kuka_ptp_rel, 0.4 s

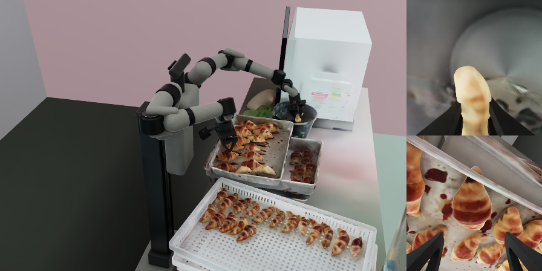R joints -79 84 -57 -139 -25 -71 -57, 286 -130 323, 9 12 -99, -50 86 6, 63. L joints -50 72 -47 -89 1 0 -59, 550 384 186, 29 -16 -94, -96 -3 -28, 22. Torso joints 707. Base. Camera 568 -1492 1318, -23 79 -56, 96 27 0

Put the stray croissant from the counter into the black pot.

R: PTP_REL {A1 0.00, A2 -0.48, A3 0.13, A4 0.00, A5 -0.20, A6 -0.35, A7 0.00}
R: GRIP(62.1)
L: PTP_REL {A1 0.40, A2 -0.37, A3 0.00, A4 0.41, A5 -0.26, A6 -0.20, A7 0.25}
L: GRIP(19.9)
